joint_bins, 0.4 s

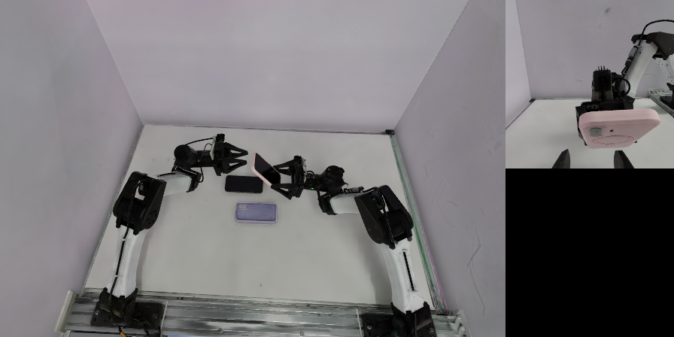R joints 26 138 77 75 -61 17, 418 -30 162, 3 99 12, -100 2 8, 75. L joints -19 137 87 77 70 -26, 451 78 222, -2 -99 14, -100 2 1, 36. Camera -117 17 992, 56 3 -83, 5 -100 0

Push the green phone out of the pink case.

128 129 130 128 128 129 91 128 129 129 130 129 126 94
